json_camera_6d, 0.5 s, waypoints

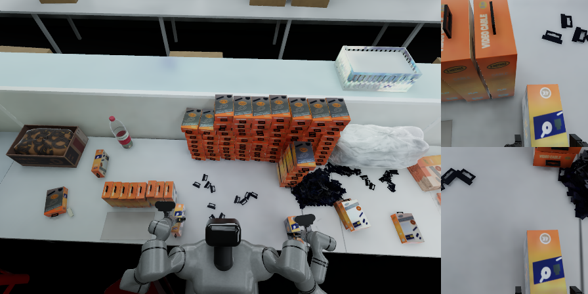R 409 464 1250, -4 24 97, 99 -9 6, 66. L -244 396 1292, 4 17 98, 99 9 -6, 66. Camera 1395, 0 -54 -84
{"right": {"position": [0.409, 0.464, 1.250], "rotation": [-0.106, -0.965, 0.238, 0.994, -0.094, 0.062], "gripper": 0.066}, "left": {"position": [-0.244, 0.396, 1.292], "rotation": [0.101, -0.981, 0.168, 0.994, 0.093, -0.057], "gripper": 0.066}}

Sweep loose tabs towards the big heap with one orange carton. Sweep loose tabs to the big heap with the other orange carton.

{"right": {"position": [0.406, 0.465, 1.268], "rotation": [-0.111, -0.962, 0.251, 0.993, -0.097, 0.067], "gripper": 0.030}, "left": {"position": [-0.244, 0.403, 1.304], "rotation": [0.083, -0.989, 0.122, 0.996, 0.077, -0.051], "gripper": 0.029}}
